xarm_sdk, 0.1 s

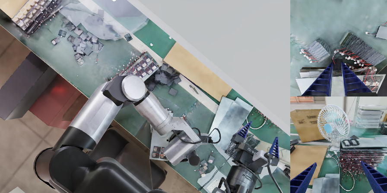R 442 -221 240, 96 14 -25, 15 -99 2, 103. L 236 -35 31, 6 -8 -100, -80 -60 0, 22. Camera 264 170 1228, 1 0 -100, 64 -77 0
right.set_servo_cartesian([441.9, -221.5, 239.6, 174.6, -75.2, 13.9])
right.set_gripper_position(850)
left.set_servo_cartesian([236.3, -35.0, 31.4, -179.8, -5.6, -53.0])
left.set_gripper_position(179)

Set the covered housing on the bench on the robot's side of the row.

left.set_servo_cartesian([235.8, -35.1, 27.8, -179.8, -5.6, -53.0])
left.set_gripper_position(89)
